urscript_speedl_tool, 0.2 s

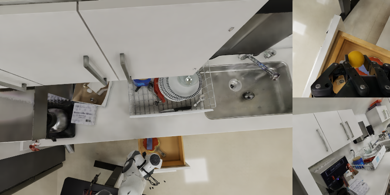R 2 1348 -302, -17 96 -24, -44 14 89, 40. Camera 1167, 1 99 16, 100 -1 0

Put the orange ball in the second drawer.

speedl(in_tool([-0.033, 0.016, 0.132, 0.00, 0.00, 0.00]), a=5)
rq_move(140)
